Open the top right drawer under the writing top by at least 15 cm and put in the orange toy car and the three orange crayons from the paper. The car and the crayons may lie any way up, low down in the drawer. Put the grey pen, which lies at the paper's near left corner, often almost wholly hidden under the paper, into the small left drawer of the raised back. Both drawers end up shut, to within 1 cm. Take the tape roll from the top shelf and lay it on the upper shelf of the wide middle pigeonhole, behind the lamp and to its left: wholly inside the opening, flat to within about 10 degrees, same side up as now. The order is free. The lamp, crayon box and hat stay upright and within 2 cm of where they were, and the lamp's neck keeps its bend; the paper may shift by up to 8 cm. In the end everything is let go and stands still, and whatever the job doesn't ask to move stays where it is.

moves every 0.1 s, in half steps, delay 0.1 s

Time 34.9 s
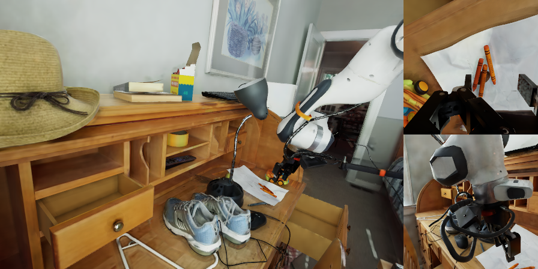C515 R600600452486597522412498453060e617465349

R474534556
R486526542
R490522535
R487520530
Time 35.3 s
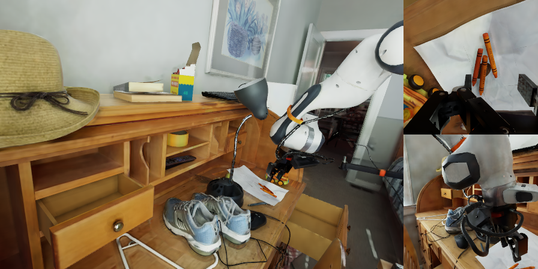C515 R597603456488597522411499455060e613469352

R485520529
R485518529
R485512527
R488504524
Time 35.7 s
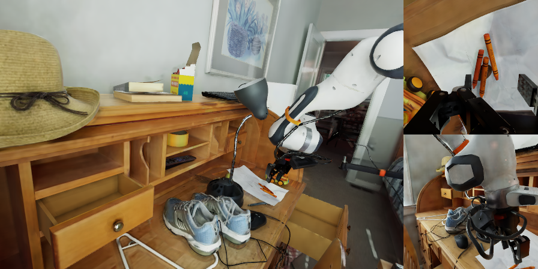C515 R597605457489597520411499454060e612471353

R493496519
R497492512
R501490504
R500492498
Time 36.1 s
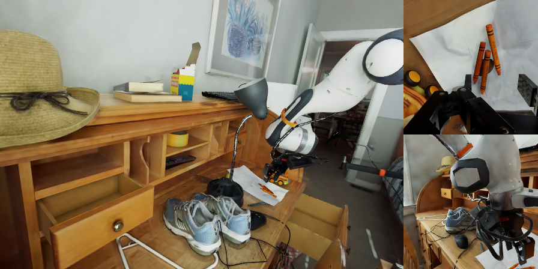C515 R595606461490597521411500454060e610474355

R501496494
R500496492
R500496492
R500496492
R500496492
R500496492
R500496492
R500496492
R499496494
R499496496
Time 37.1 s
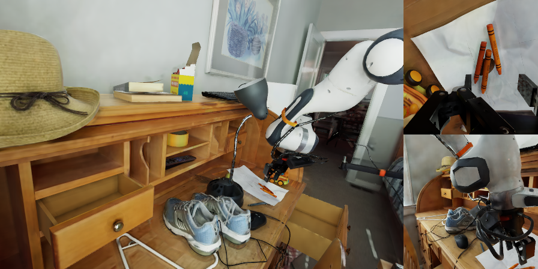C515 R596606460490597521411500454060e611473355

hold
hold
hold
hold
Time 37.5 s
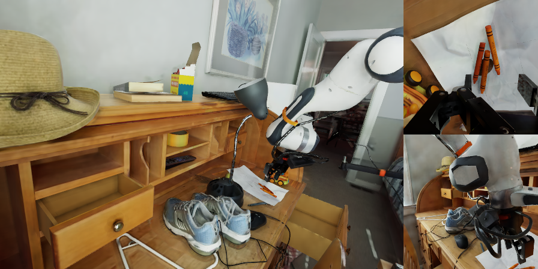C515 R596605460489597520411500454060e611472354

hold
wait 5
R495520511499498498507
R493540521495496497507
R491558529491494494507
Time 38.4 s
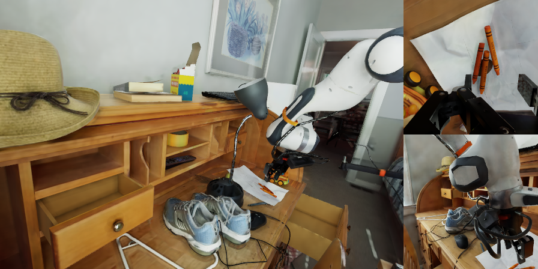C515 R595605459489597520411499454063e611473355

R489576537489492493500
R491580537492492492500
R496578534496494493500
R497570528497496495500
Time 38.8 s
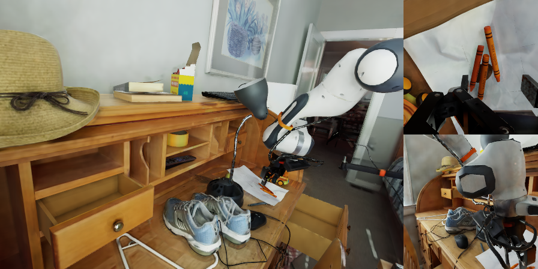C515 R594612461490598516412498452067e609478358

R499562522
R499542522
R499528520
R499516520
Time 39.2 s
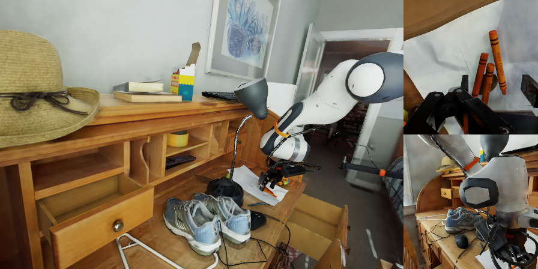C515 R594619462490599514412498452067e608484361

R498512518
R498512518
R498512516
R499512514
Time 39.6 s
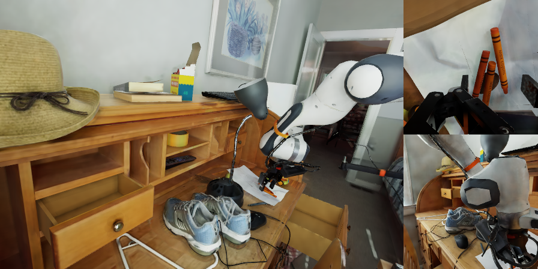C515 R594620463490598515412499452067e608485362

R502512509
R503508505
R503504503
hold
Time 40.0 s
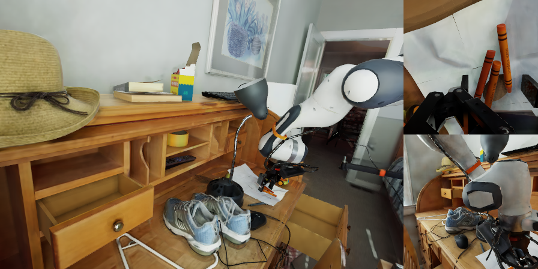C515 R593622464491598515413499451067e608487363

R500496498
R501496496
R501498496
R501498496
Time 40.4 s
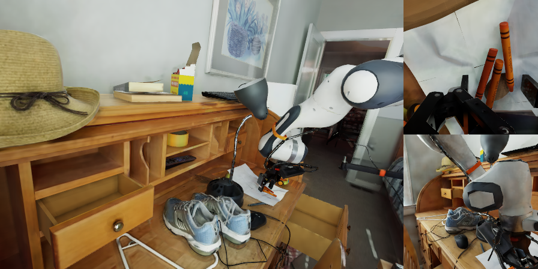C515 R594622465491598515413500451067e608487363

R501498496
R501498496
R501498496
R501498496
R501498496
R501498496
R501496496
R501496496500500500460
R501496496500500500460
R501496496500500500460
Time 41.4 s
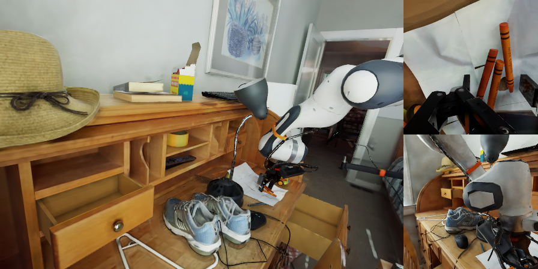C515 R593621465491598515413500451059e608487363

R501500496499500498460
R501502494499500498460
R500504492498500500464
R494506490498500500473
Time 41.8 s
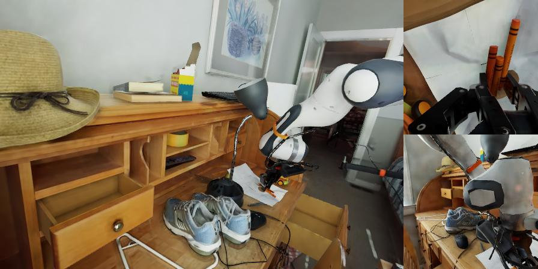C515 R594620465491598515413500451022e608486363

R494506492500500500483
R499484494500502500485
R502460492500502500485
R521436482500502500485
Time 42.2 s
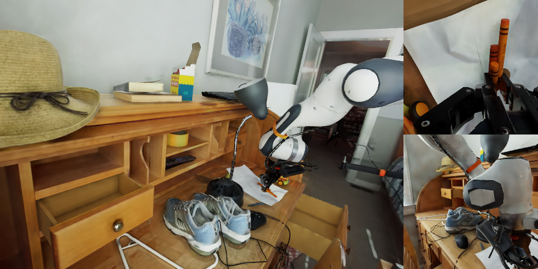C515 R594620464491599514413500450015e608486362

R539414476
R577420454498502500490
R606436433496500499490
R629456416495498497490
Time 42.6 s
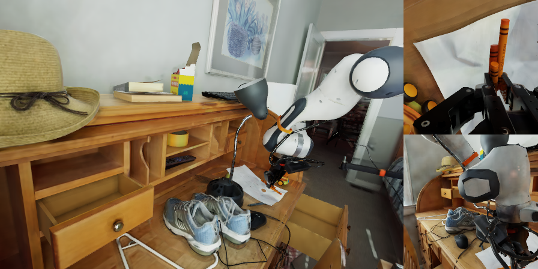C515 R599614460493599513412500452015e610479359

R639472408494496499490
R641478408497496497490
R640478414
R632494422502496499490
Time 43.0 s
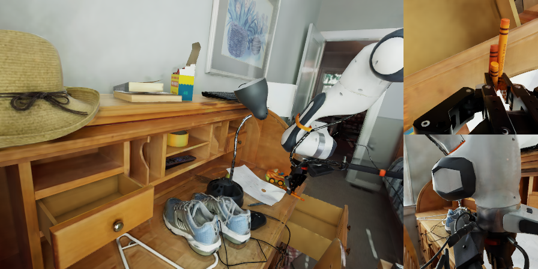C515 R619613446495600507412499452015e616471355

R622512428502496499490
R592550450
R564582472506498501490
R531610499508498502490
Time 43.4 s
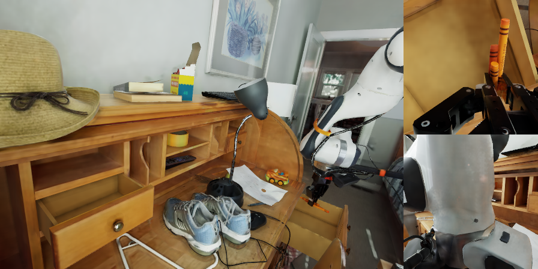C515 R636617433496600503413498451015e623468354

R512634517510498500490
R505646532510498500490
R504650542510500500490
R507638549510500500490
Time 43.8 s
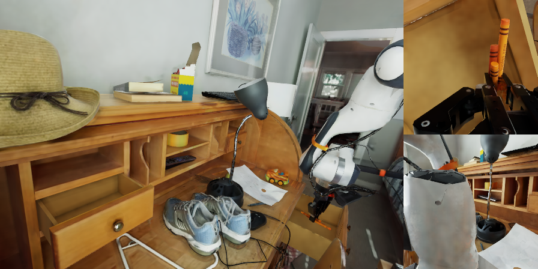C515 R637634428496600503413497451015e625477362

R510626552510500500490
R510604552510500500490
R510588552512500501490
R511570550512500501490e529574532
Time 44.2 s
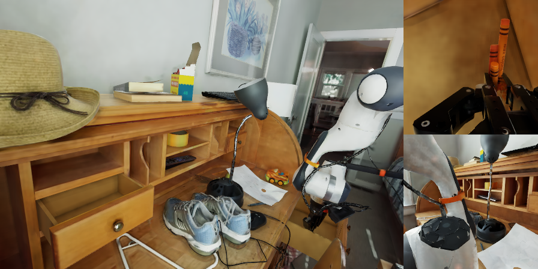C515 R637651428496600502413497450015e626490370

R509558547512502501490
R510540544512502501490
R508528537510500500490
R507518532508498500490
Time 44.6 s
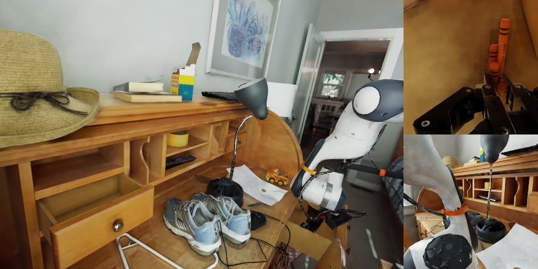C515 R638658430496600503413498451015e628497373

R507510532508498500490
R507506532508498500490
R507506532508498500490
R508506529508498500490
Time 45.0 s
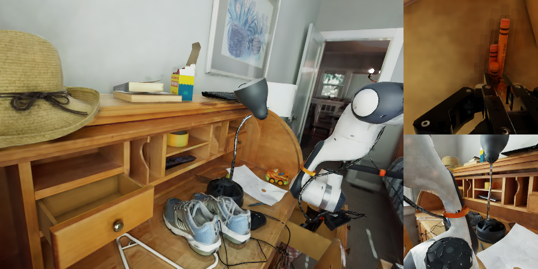C515 R637660431496600504413498451015e628499373

R509506521
R508504510
R505502505
hold
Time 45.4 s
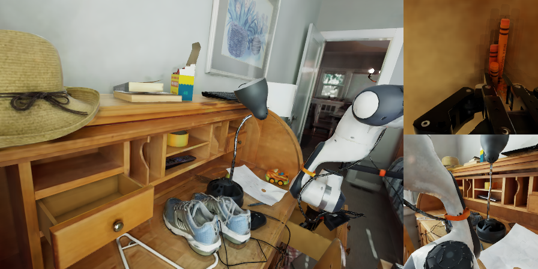C515 R639660434496600507413500451015e630500374

R496498499
R497496497
R497496497
R499496496
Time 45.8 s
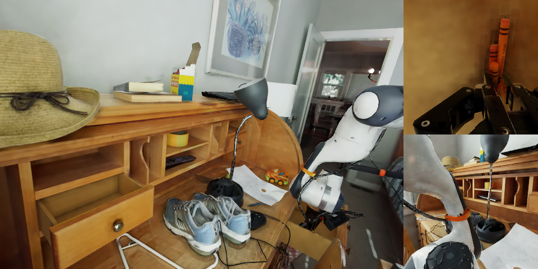C515 R638661434496600508413500451015e630501374

R501496496
R501496496
R501496496
R501496496
R501496496498500500521
R501496496498500500521
R501496496498500500521
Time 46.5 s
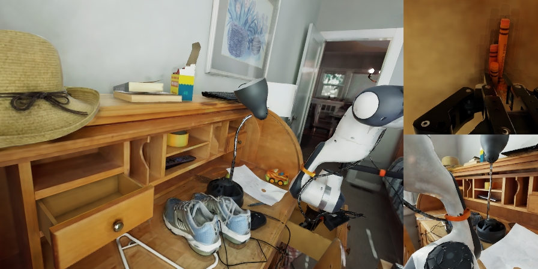C515 R638661434495600508413500450020e630501374

R501496496498500500512
R503468497
R501440496
R499396498
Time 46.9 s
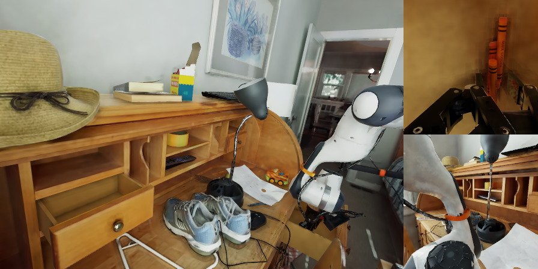C515 R639660435496600508413501450037e630499373

R493360496
R487326493
R484304488497504503500
R480296489497512505500
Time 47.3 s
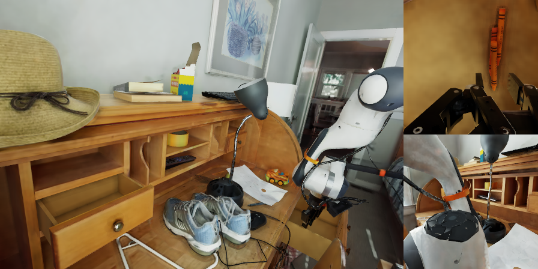C515 R639643438497600509414502449037e627487368

R478296491497520505500
R471318511498550508500
R465340535500576510500
R460386554502598511500
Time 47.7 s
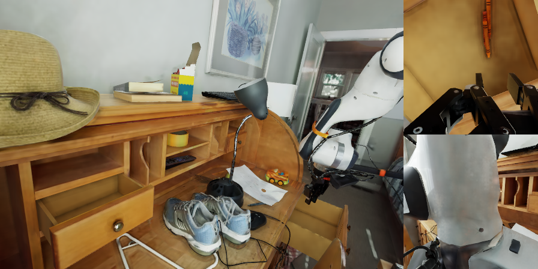C515 R637614441497599511408501461037e622469355

R461424569502608511500
R462460583502612509500
R465482595502614509500
R467496605502616509500
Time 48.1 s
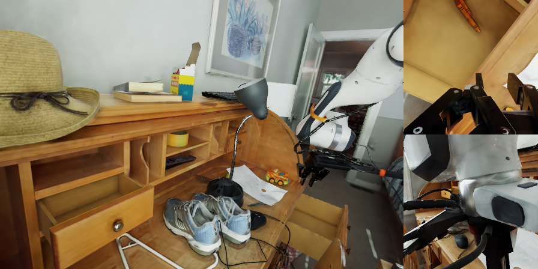C515 R631599449498599515401496513037e617465349

R467508611504618507500
R466514615504618507500
R464516617504618507500
R464516619506618508500
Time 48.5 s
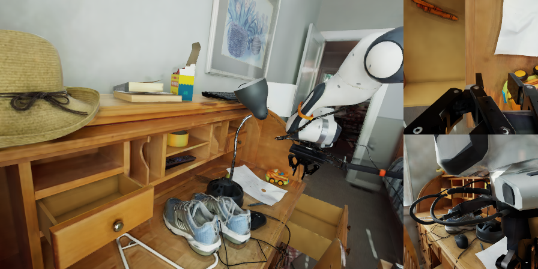C515 R627597462503598517425491565037e609471352

R461514620506616508500
R461514620506616508500
R460514618504616507500
R459516614504610507500
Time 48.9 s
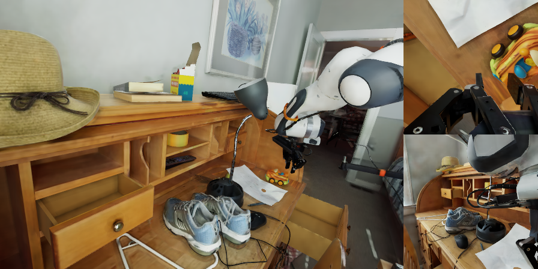C515 R623595476509598517475486596037e602483357

R460518608505604505500
R464524592503584505500
R470526575503566505500
R477528552501540504500
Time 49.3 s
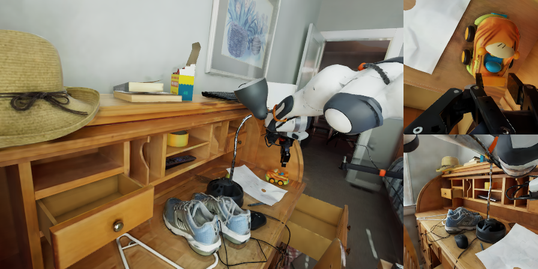C515 R619594488515598514524482595037e600497363

R481526535499522504500
R481522520497510503500
R480518514497504505500
R481516510497502505500
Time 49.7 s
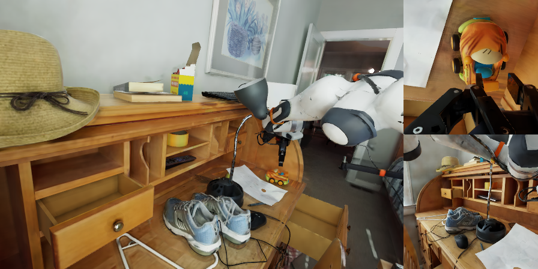C515 R619595492517598514536481591037e603503367

R482516508499502506500
R485512511
R487506511
R487500509
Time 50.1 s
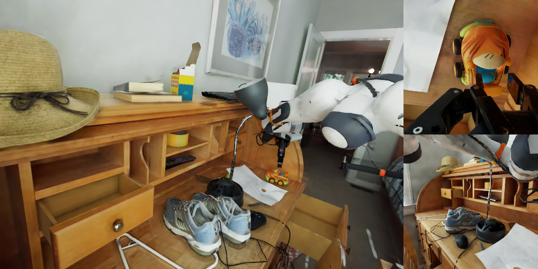C515 R618598493515598512537483591037e603505368

R490494506
R495494503
R500494500
R503496497
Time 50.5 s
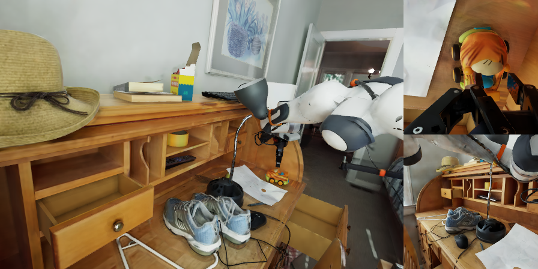C515 R616598494515598513537482591037e604507368

R503498497
R501500496
R501500496
R501500496
R499500496
R499500496
R499500496
R499500496
R499500496
R499498498
R497498497
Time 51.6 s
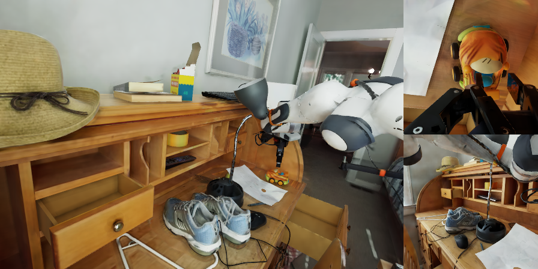C515 R617598494515598513537482591037e604507368

R497496497
R497496497
R496496499
R498496500
hold
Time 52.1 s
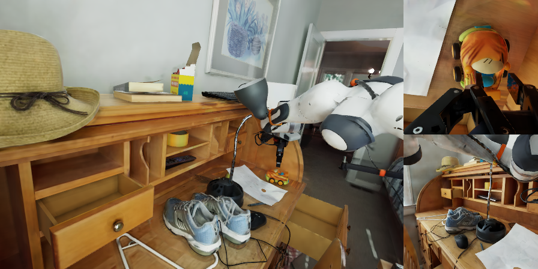C515 R617597493515598513537483591037e604506368

hold
hold
hold
hold
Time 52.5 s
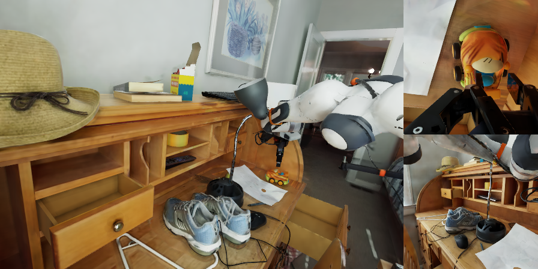C515 R617597493515598513538483591037e603506368

hold
R504512501499498506540
R506522501497496512540
R510530502498494516540
R515536506498494518540
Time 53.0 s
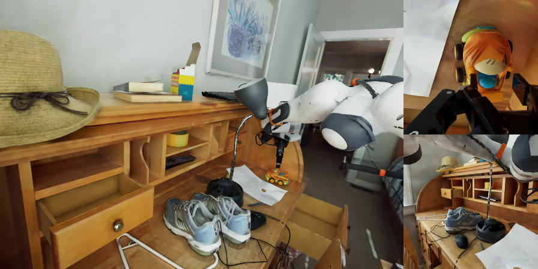C515 R616599493512599512537485592053e604506368

R515538508499496514532
R510542511500498510523
R505544514501498506514
R502550517501498502506
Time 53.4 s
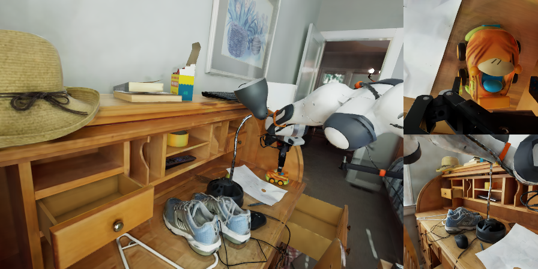C515 R618604492505599510537489592086e607507370

R503556521
R507560524
R509560525
R509558525
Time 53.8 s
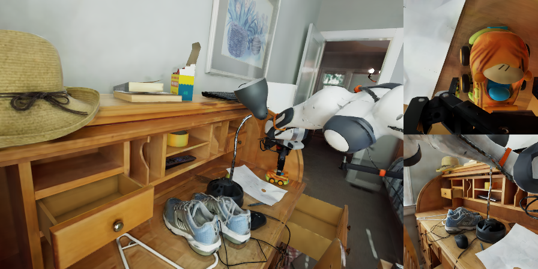C515 R618609491504600509536490593089e608510371

R507544524
R505530524
R505520524
R503514523
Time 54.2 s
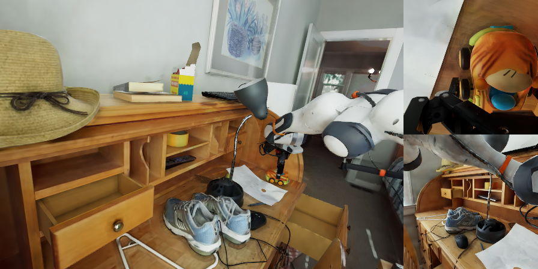C515 R619614492504599509536490593089e609513372

R505514522
R504514519
R498508516
R492500515
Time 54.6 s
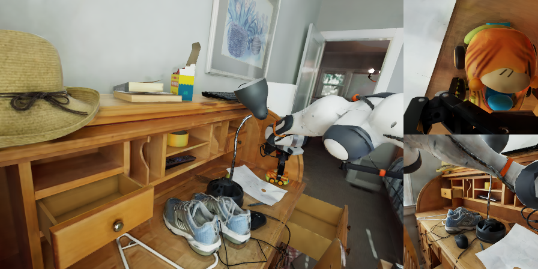C515 R620616493504599510536489593089e611515372

R489494510
R493492504
R498492500
R503494497
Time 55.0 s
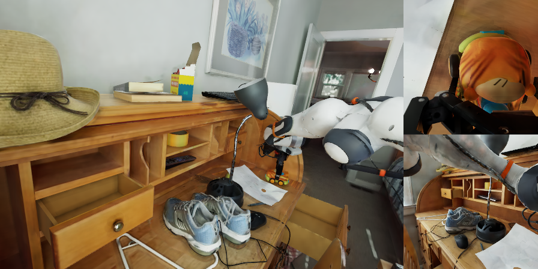C515 R619616495504599511535488593089e611517373

R503496495
R505496495
R503496495
R503498495
R501498494
